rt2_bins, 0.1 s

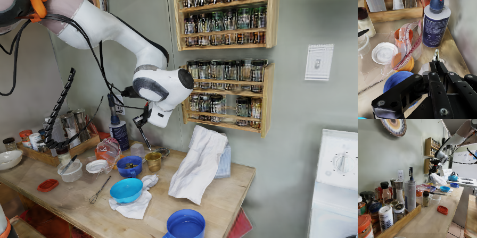R 564 25 203, 14 78 -61, 98 -18 0, 9. Camera -64 -601 547, 77 53 -36, 54 -84 -8

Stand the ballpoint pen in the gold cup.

0 128 126 121 128 127 127 255
